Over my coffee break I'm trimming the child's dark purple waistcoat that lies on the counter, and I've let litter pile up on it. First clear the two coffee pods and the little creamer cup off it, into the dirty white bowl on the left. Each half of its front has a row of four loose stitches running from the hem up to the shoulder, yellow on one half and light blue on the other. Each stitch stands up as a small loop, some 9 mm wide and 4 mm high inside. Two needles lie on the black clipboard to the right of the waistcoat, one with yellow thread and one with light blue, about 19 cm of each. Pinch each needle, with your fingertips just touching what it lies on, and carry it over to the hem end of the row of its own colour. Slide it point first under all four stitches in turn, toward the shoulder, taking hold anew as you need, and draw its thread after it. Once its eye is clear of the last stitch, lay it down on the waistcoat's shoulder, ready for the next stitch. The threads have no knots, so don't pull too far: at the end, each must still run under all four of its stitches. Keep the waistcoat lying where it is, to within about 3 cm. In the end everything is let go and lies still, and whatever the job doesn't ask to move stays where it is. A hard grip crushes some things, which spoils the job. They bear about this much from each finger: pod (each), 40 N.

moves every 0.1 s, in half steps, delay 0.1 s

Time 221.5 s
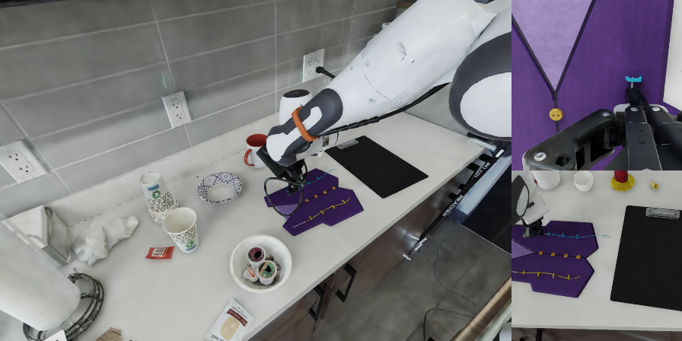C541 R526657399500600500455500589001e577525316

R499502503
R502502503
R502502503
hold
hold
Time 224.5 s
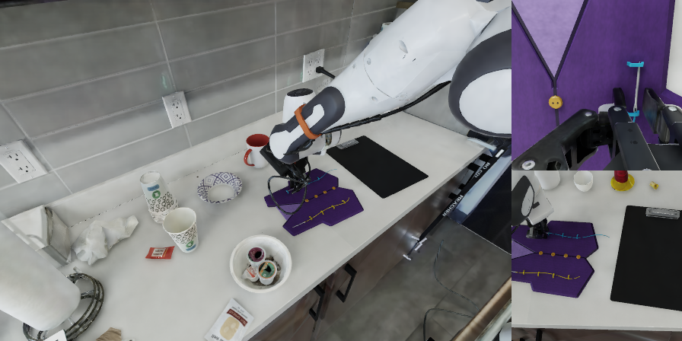C541 R529658401500600500455501589022e578525317

R496500500
R496500500
R496500500
R496500500
R496500500
R497500502
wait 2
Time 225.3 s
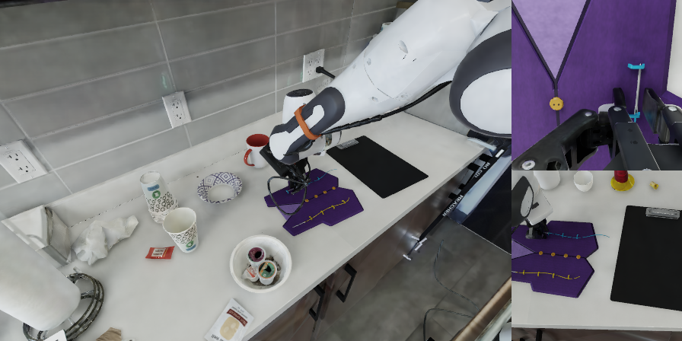C541 R529658400500600500455500589022e578525317

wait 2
R499498503
R499500503500500500478
R499500503500500500478
R499498503500500500483
R499496503500500500492
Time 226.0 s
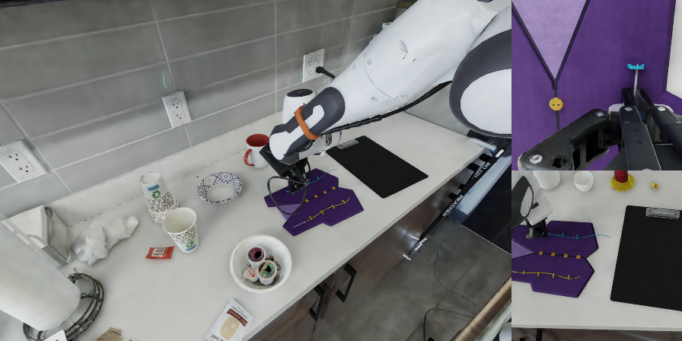C541 R529658400500600500455500589001e578525316

R493496500
R489498497
R486498496
R483498494
R480498493
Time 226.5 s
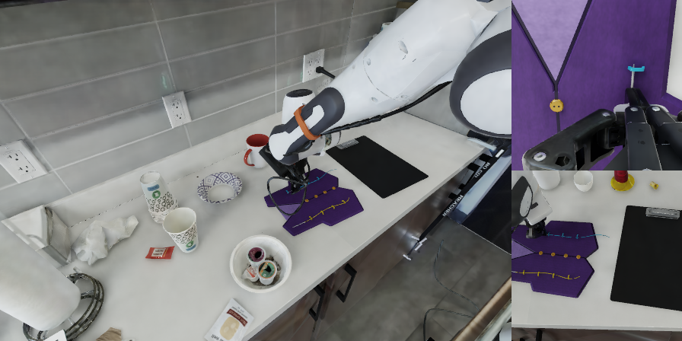C541 R528658400500600500454500589001e578525316

R480498493
R483498498
R487500501
R489500502
R492500502
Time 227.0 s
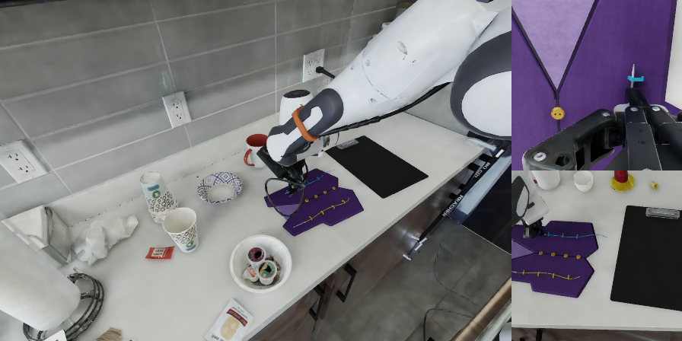C541 R526658399500600500454500589001e578525316

R492500502
R492500502
R494502501
R496502500
R497504499
hold
